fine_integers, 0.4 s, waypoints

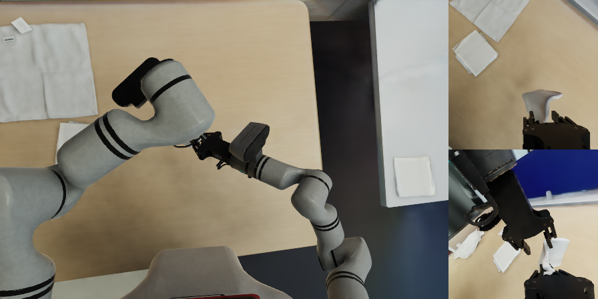R 343 5 205, 35 73 -58, 64 -64 -42, 9. L 370 31 244, 0 0 -100, 71 -70 0, 43. Camera 305 8 855, 2 -13 -99, 0 -99 13
34337,466,20465,-22202,-6658,-7929,927,37019,3115,24355,-28952,-12060,-5,4349

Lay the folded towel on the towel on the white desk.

34373,-691,20555,-22280,-6315,-8070,0,37075,3961,24555,-28944,-12085,0,4488
